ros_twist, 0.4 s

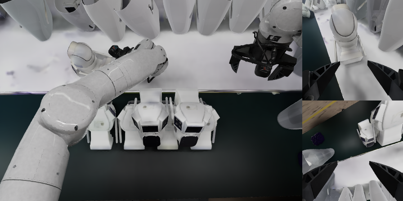R 450 -303 284, -10 -12 -99, 33 93 -14, 90. L 578 150 81, 31 58 -75, 87 -49 -1, 89. Camera 156 -1 851, 34 0 -94, 0 -100 0

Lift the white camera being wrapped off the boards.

right_twist: {linear: {x: 0.000, y: 0.000, z: 0.000}, angular: {x: 0.00, y: 0.00, z: 0.00}}
right_gripper: {position: 0.089}
left_twist: {linear: {x: 0.011, y: 0.037, z: -0.025}, angular: {x: 0.00, y: 0.00, z: 0.00}}
left_gripper: {position: 0.089}
